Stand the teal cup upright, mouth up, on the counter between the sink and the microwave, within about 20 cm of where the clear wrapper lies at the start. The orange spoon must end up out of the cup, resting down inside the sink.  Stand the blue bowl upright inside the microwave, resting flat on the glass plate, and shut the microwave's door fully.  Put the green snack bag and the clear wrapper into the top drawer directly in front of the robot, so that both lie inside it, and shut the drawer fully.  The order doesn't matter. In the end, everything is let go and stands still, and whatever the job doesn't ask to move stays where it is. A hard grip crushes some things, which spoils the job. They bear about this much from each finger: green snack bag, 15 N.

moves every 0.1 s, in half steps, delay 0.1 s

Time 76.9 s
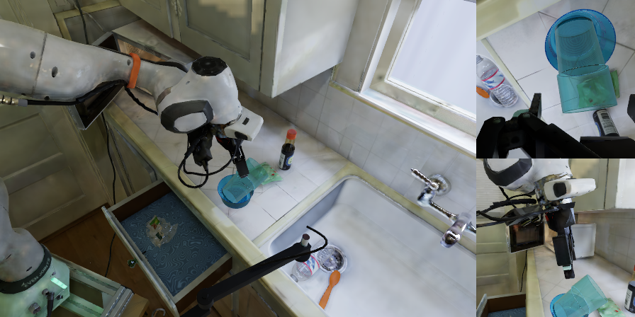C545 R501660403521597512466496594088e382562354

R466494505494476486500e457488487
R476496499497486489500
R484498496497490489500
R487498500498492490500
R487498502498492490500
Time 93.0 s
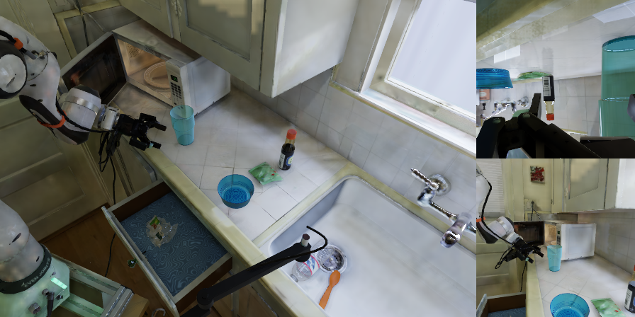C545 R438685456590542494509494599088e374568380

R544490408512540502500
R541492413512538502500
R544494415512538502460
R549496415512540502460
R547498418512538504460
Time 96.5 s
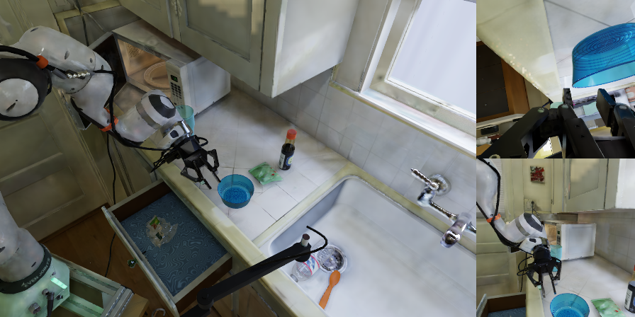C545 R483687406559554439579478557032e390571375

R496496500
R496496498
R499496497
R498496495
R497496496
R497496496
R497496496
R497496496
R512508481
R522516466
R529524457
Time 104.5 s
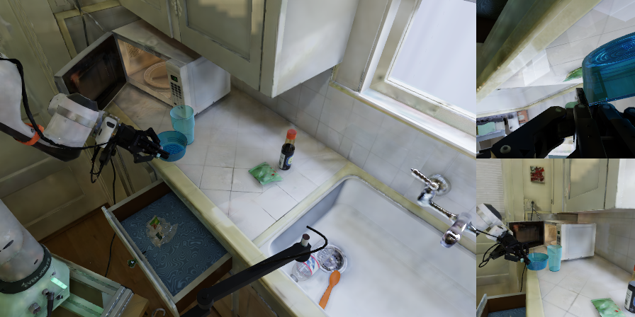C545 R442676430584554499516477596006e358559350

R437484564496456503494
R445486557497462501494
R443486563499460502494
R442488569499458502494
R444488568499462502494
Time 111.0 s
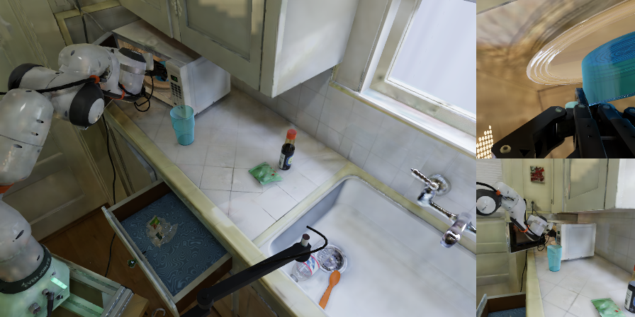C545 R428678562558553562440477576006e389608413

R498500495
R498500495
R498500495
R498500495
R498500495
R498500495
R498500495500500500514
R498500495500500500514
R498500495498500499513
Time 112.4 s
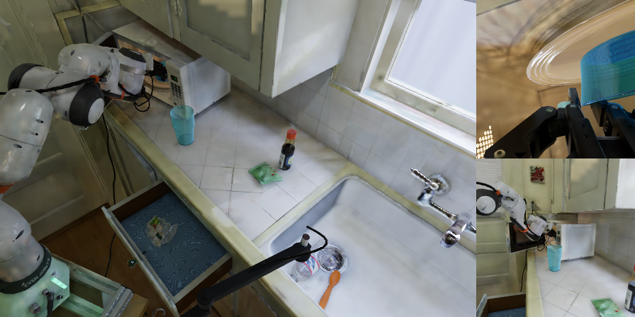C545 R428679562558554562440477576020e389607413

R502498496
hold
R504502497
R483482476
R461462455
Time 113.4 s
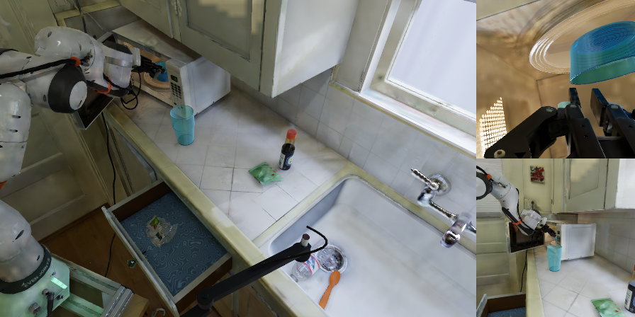C545 R417667549557554562438478575020e384589402

R451398355494498503480
R442382377484504505483
R433370400472506506492
R417366421465510502500
R408368434462514500500
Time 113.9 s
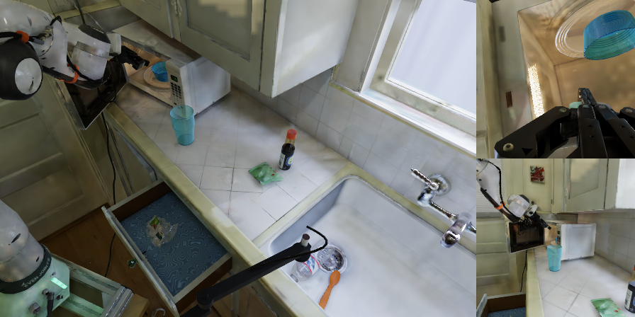C545 R409645529557562554442484580000e375571384

R402400449468514501500
R403426465476512503500
R406446481482512504500
R434464497487508504500
R431474502491510504500
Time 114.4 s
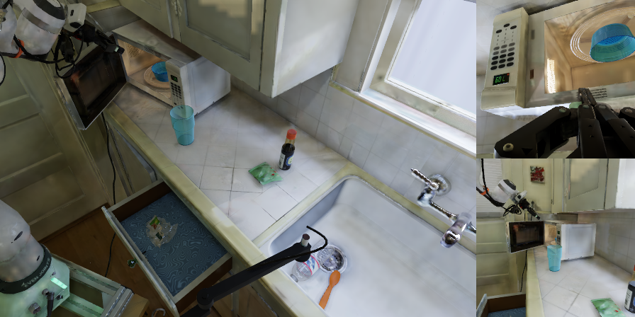C545 R392631517561570537449498586000e366565375

R424480503495512506500
R409484502496514507500
R418486509499512506500
R413488511501514507500
R411492510503516508500
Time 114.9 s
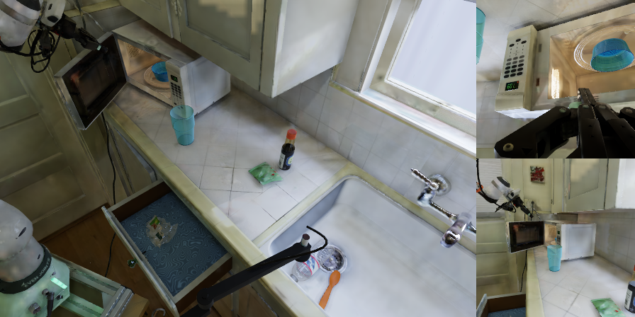C545 R380628513562572531454502589000e362565376

R401494509502518510500
R416496515503516508500
R412496513502516510500
R410496512502516510500
R401496509502518510500
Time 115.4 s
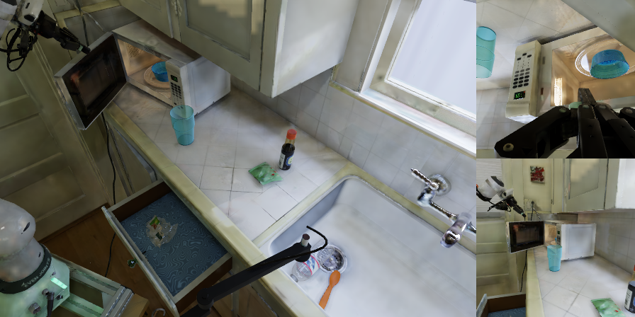C545 R366628509564573525461502592000e359566378

R414496514502516510500
R409500514502516510500
R408506513502518510500
R399510508501520512500
R415510512502518510500
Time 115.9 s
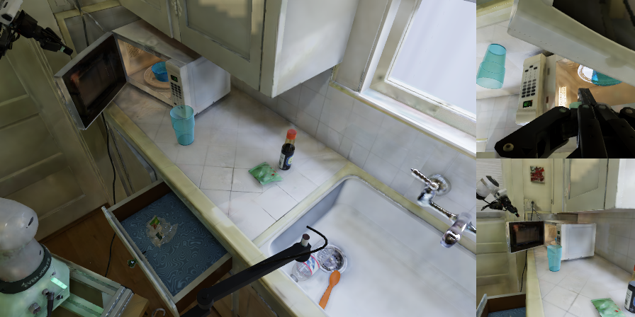C545 R351628506565574520468502595000e356569383

R424534517502516510500
R435556520502514510500
R446562521502512510500
R457576523503510508500
R466582523503508506500
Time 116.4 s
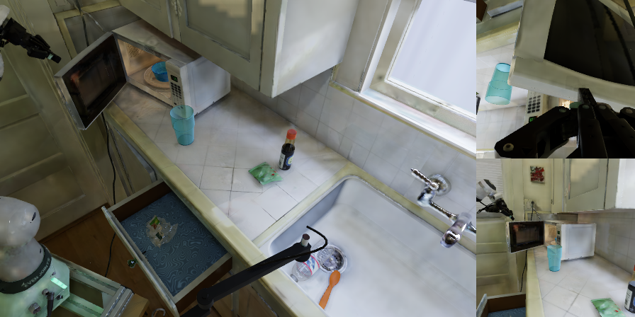C545 R341636504564576516473503596000e354572388

R472576524504506505500
R499566520506502505500
R525556517507496504500
R555534511508492502500
R580514503510488503500
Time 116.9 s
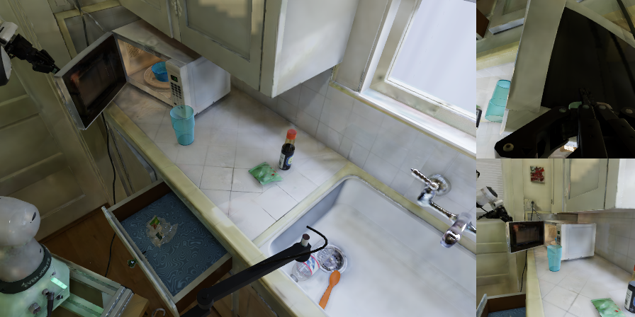C545 R342650504562577514473504596000e356573390

R593496499509484500500
R600486494507480499500
R591484491507480499500
R587486493504480500500
R585488497504478502500
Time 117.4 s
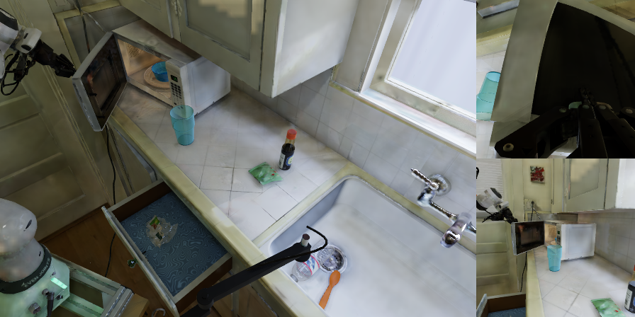C545 R360651503561577521465502594000e360568381

R585488501504476502500
R565488505504480502500
R565488509504480502500
R566490516504478502500
R574490523504476502500
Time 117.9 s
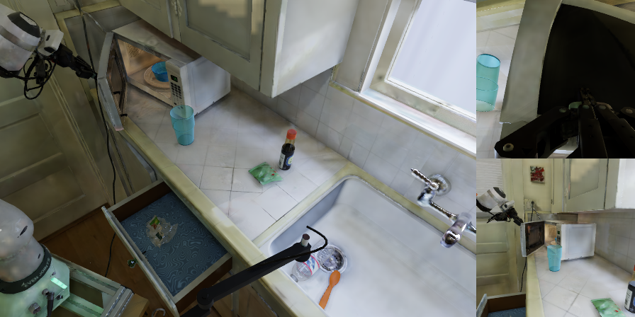C545 R376650502558577527455502589000e361564373

R560490522504480502500
R564488529504480502500
R562488537504478502500
R570488543504474502500
R556488540504478502500
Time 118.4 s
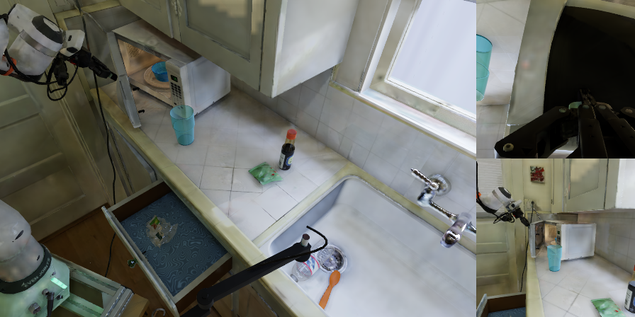C545 R391650505554577534445502584000e364563370

R559490547504478502500
R560492554504478502500
R560494563504476502500
R564498572504476502500
R562498580503476504500
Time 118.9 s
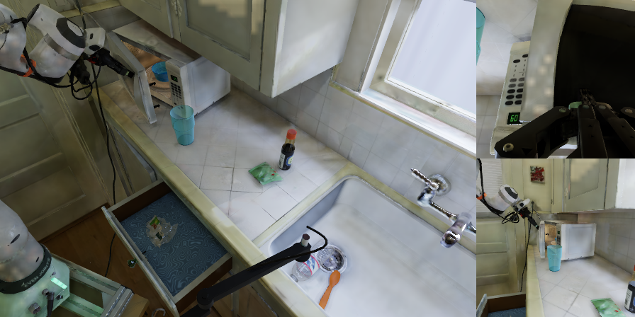C545 R405650508550577539436502577000e368564371

R556496583503478504500
R535496575504484505500
R526496572505486503500
R518496570505486503500
R511494562504488502500
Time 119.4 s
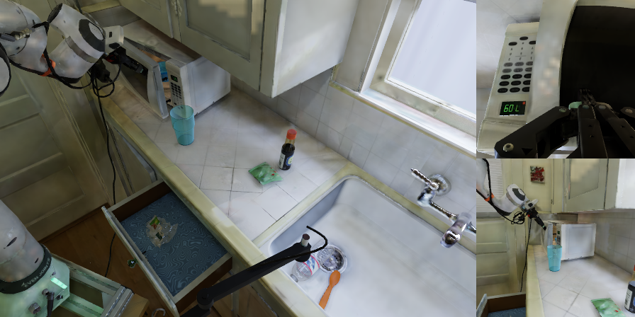C545 R414650513547577543430502572000e372565374

R513494561504490502500
R513494561505490503500
R513494561504492505500
R509494557504492505500
R509494557505492503500
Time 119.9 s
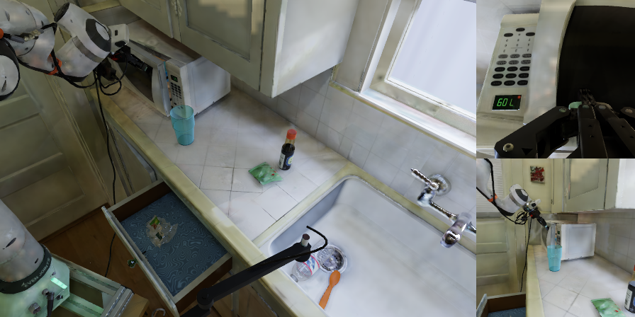C545 R416650516546577544429502570000e374567376

R509494557505492503500
R510494555505492503500
R512494556505492503500
R509494552505492503500
R505494550505494503500
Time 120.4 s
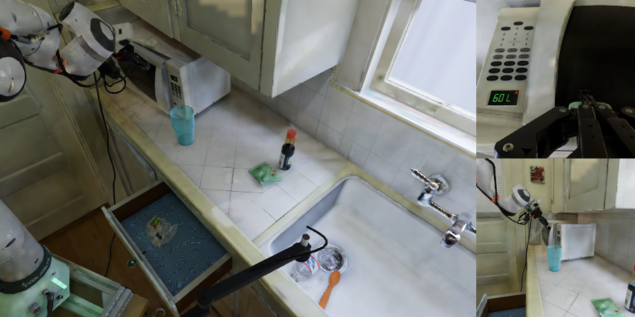C545 R418650519545577545427503569000e376568378

R501494546505494503500
R500494543505494503500
R498494542505494503500
R498494542505496503500
R498496538505496503500
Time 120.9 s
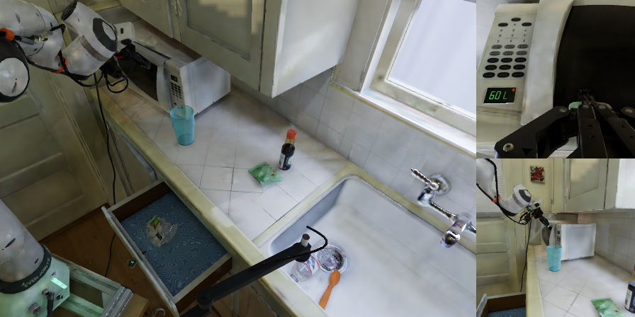C545 R419650520544577546426502568000e377568379

R498496530
R500494522
R503490520
R504490518
R504490518
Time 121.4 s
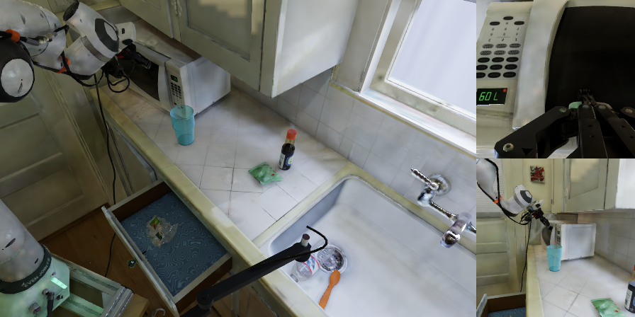C545 R418651522543577547426501567000e377569379

R504490518
R504490518
R504490518
R504490518
R504490518
R504490518
R490488493502498501500
R474486468
R462486447498498499500
R473492414489494499540
R484498383480488499540
R500502367476486499540
R518506361472484497540
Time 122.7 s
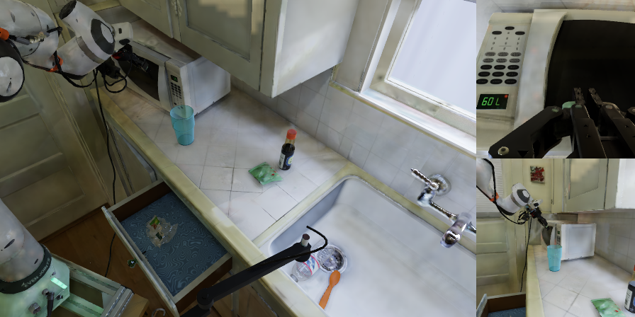C545 R415650515538581545422502562020e374566375

R527514361470482498540
R529518371470482498540
R533520373468482497540
R533522373463482497540
R531520376465482498535
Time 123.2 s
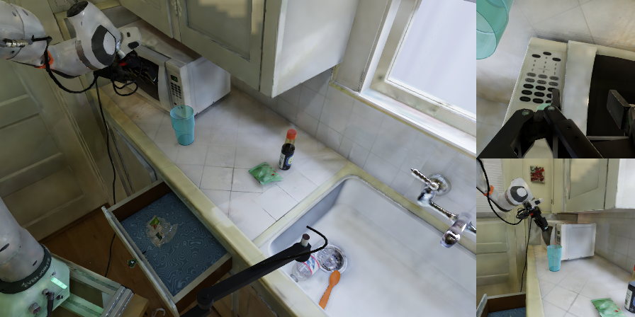C545 R422653498532588535414511550062e371563367

R534520378463482497526
R539520378463482497518
R537520386465484498509
R540522388463484497500
R544526390461484498500
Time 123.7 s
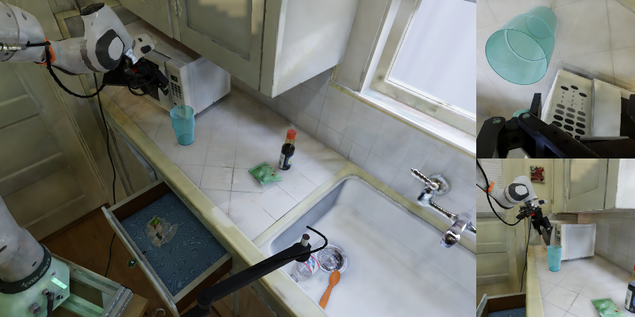C545 R431657484529593522408520535088e370562364

R539522399465486498500
R545524404463486497500
R553526408462486496500
R551524419463488497500
R562528424461488493500
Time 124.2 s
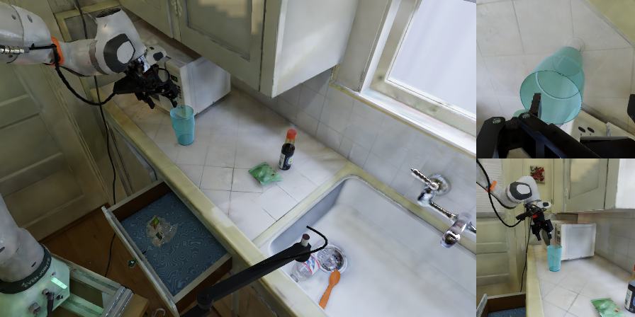C545 R439663469527596506405526519088e372562365

R570530430459486492500
R566528438461488493500
R572530440461488493500
R578530441459488492500
R571526447462490491500
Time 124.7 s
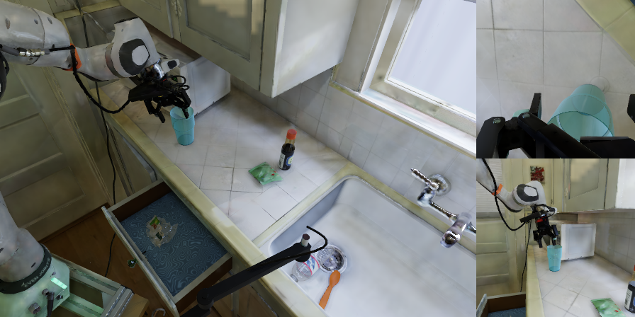C545 R450670460530595488405530504088e379565369

R575526447460488490500
R579528444458488489500
R572522448463490490500
R575524447462490491500
R578522446460488490500
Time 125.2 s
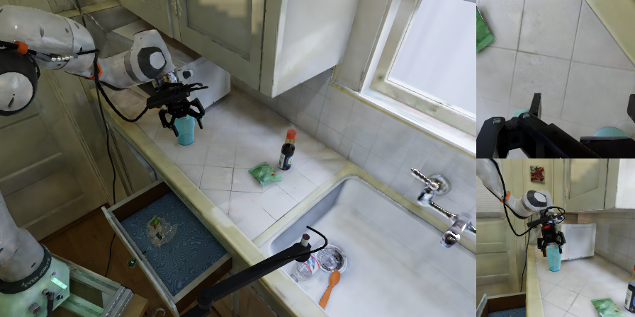C545 R463677452534590471406532489088e387570375

R572516452463488490500
R575518451461488489500
R578518450459488488500
R571514454462488487500
R577514457463488490500
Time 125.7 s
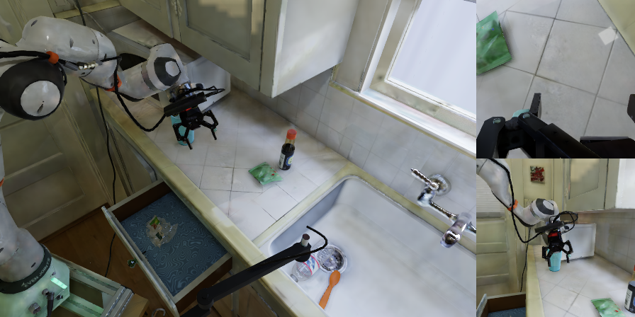C545 R475684444539581456408530473088e394576381

R580514458462488491500
R587510458462488491500
R595510464464488495500
R599508470468488497500
R602506474470488500500
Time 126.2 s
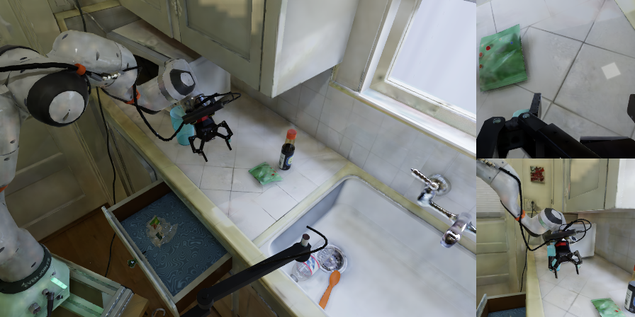C545 R489691437543572446411522459088e402585387

R582498482477492497500
R583494487479492501500
R588492492482492504500
R594490493483494507500
R588488492486496506500
